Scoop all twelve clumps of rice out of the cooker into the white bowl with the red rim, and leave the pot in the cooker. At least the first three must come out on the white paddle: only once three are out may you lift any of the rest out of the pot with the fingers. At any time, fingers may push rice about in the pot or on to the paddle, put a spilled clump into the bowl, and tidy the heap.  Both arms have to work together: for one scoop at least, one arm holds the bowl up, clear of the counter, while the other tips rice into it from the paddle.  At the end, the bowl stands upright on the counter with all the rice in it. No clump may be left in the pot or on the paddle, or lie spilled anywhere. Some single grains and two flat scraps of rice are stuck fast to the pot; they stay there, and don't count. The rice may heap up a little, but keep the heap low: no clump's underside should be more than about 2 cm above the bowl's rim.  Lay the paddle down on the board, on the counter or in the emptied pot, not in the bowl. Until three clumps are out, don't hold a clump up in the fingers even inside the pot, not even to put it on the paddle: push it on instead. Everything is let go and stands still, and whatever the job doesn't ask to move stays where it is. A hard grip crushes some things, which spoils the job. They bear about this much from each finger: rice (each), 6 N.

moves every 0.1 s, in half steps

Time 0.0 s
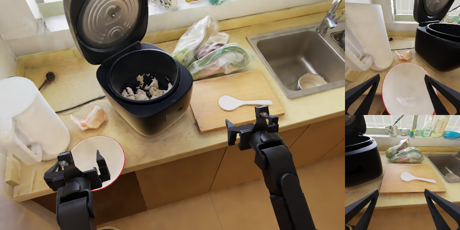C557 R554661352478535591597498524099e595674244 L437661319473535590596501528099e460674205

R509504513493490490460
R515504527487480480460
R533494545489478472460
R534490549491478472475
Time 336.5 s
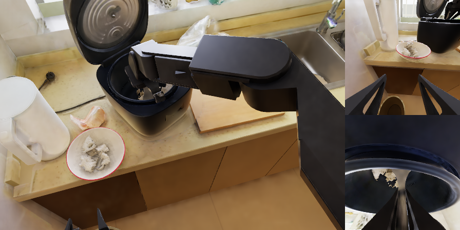C557 R478655379488596526413502451016e540578324 L444675284467524591594500534070e482664166

R491506508494484500490
R497508510496490499490
R497510510498494501490e499522502
R494514505496492501490e501524502
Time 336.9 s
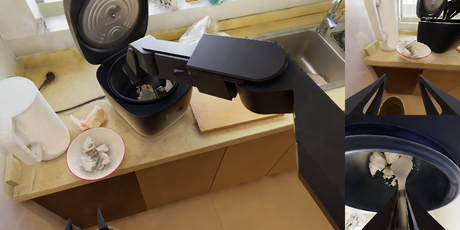C557 R477654380487596524418503443016e539579323 L444675284467524591594500534070e482664166

R492514506494494507490
R488512507496494505490
R489514503494492505490
R488512505497500503490
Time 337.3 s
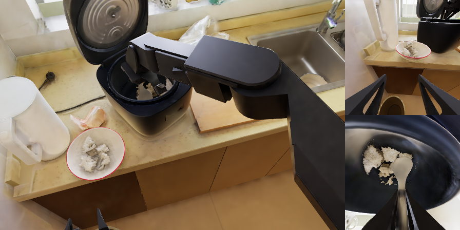C557 R474655382482596521422499438016e537581323 L444675284467524591594500534070e482664166

R491510508501508504490
R488506507502508507490
R489508501499506504490
R494508505498512506490
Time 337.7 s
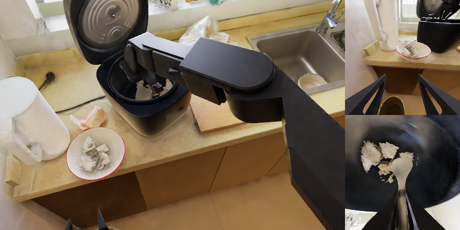C557 R473655384481595524419499442016e535583322 L444675284467524591594500534070e482664166

R496508507498516508490
R499510510497518510490
R501510511497520510490
R499510502496512507490
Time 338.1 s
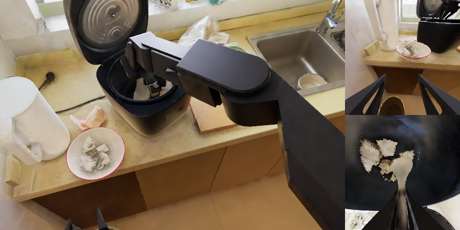C557 R473654387480594527413496451016e533584321 L444675284467524591594500534070e482664166

R497510497497504503490
R497510495
R498510493
R498512493
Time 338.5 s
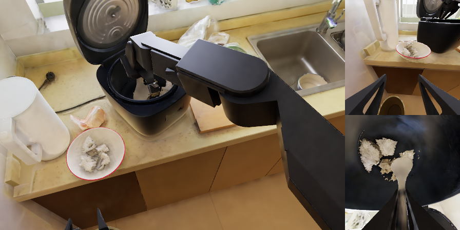C557 R473654388480594527412495452016e533584321 L444675284467524591594500534070e482664166

R498512493
R498510493
R499506496
hold
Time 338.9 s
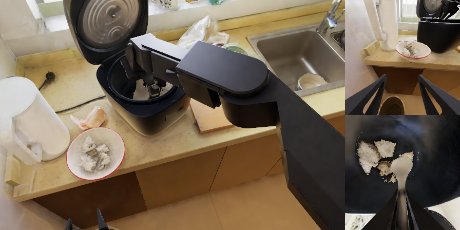C557 R473656387480594526412494453016e534584321 L444675284467524591594500534070e482664166

hold
hold
R510490488505502506490
R519478476512502510490
R533438472510504507490
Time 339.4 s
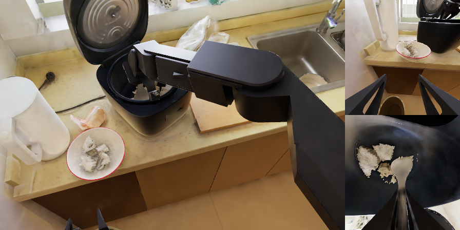C557 R474657384477593531411493456016e540584324 L444675284467524591594500534070e482664166

R534396485508512507490
R515360490509524505490
R516352496505536504490
R513346485503540503490
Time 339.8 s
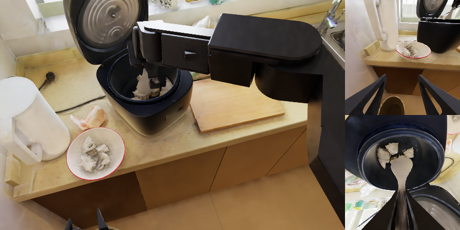C557 R482634382486592537402492481016e549570326 L444675284467524591594500534070e482664166

R510344474506546502490
R508394465507550521490
R507450460507556542490
R527512451493556552490
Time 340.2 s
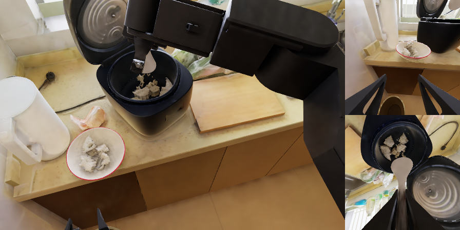C557 R485613378490586550403479516016e552565326 L444675284467524591594500534070e482664166

R542542456484560556490
R549506475491570552490e598612520
R547492468485580560490e609584511
R564508473475592551490e607572506
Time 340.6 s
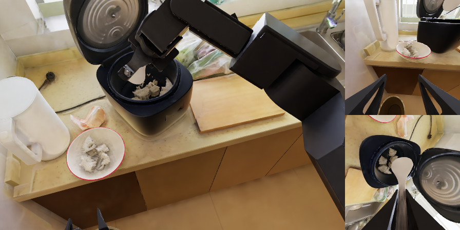C557 R487618368475585547437449559016e568586330 L444675284467524591594500534070e482664166

R568534466467586541490e594568500
R531530459473564530490
R496512449473554528490
R480498448467556526490
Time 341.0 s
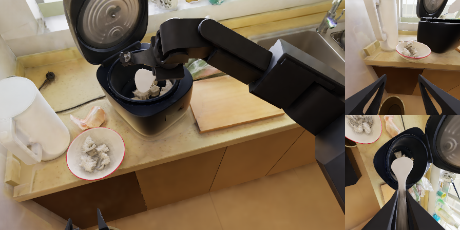C557 R492624361477591536492462592016e578595330 L444675284467524591594500534070e482664166

R482492455465560519490e496432505
R484480470469562506490
R479462477468566503490
R459460476467568499490e429386494
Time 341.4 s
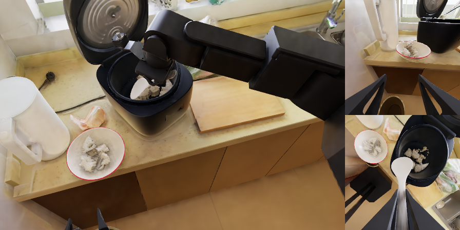C557 R487622352483598514542494590016e574582331 L444675284467524591594500534070e482664166

R443460473467568492490
R466468496488540492490
R490482514502510499490
R511498518
